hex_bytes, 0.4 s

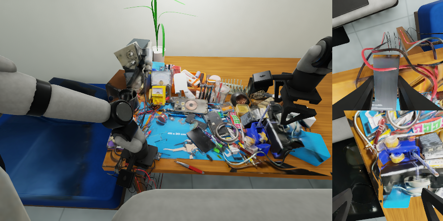R 330 341 326, 0 100 0, 26 0 97, 89. L -85 546 259, 0 100 -1, -95 0 31, 30. Base. Camera 561, 0 72 69, 100 0 0

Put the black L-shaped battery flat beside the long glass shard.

8008008008008008000337187F87B57F877D800CB3800800800
